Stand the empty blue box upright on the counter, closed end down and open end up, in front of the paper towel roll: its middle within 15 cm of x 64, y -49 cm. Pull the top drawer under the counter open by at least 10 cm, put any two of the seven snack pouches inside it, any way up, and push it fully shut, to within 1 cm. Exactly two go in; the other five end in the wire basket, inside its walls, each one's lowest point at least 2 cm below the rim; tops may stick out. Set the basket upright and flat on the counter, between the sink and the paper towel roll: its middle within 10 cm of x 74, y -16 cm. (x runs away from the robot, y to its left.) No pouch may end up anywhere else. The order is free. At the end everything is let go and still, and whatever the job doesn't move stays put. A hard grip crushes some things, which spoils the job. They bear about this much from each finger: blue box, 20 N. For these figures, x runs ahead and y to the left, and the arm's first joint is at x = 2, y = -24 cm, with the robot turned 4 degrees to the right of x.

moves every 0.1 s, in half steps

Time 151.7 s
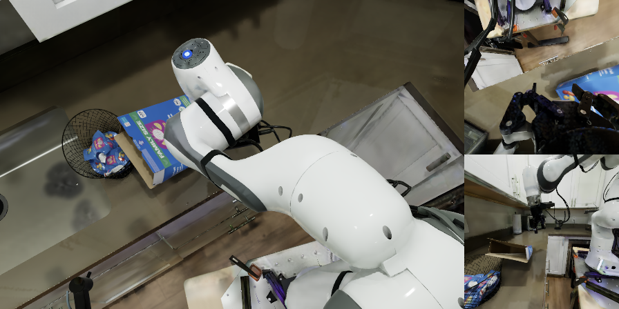C569 R500728343521598496403520486088e550621252

R505514494503498490490
R510526490505494481490
R517546481510492467492
R521560476513490457500
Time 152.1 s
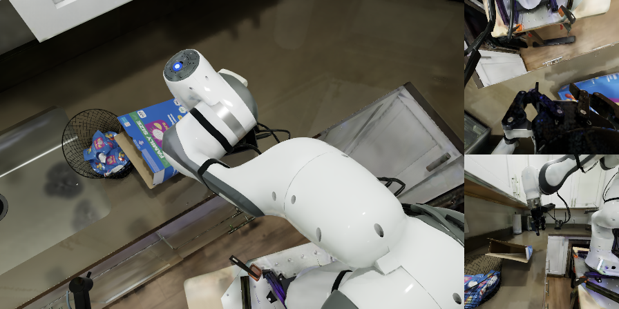C569 R502732342531595499406530483078e548621253

R524568473515488451500
R524570473516488449500
R525570474516488449500
R525566474515488448500
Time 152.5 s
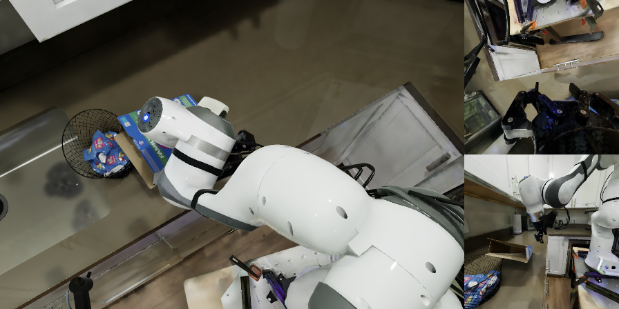C569 R506742337553584510418553479078e544622259

R520558475518486451500
R512550474523482454500
R500534474528476461500
R492520474532470469500
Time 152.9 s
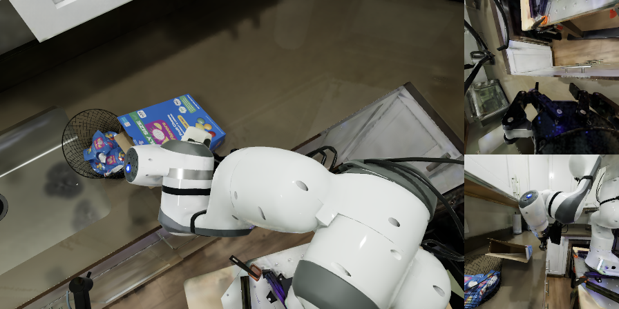C569 R507750333567570525434572477078e538624267

R484506475534466476500
R482494478536462480500
R482488478537462481500
R482486478537460481500
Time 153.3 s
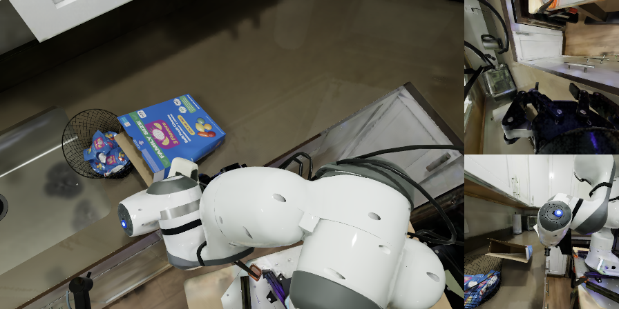C569 R504752329566557548446581477078e535624267

R480486477538460484500
R479488478538460484500
R473488479537460485500
R468488480535458487500
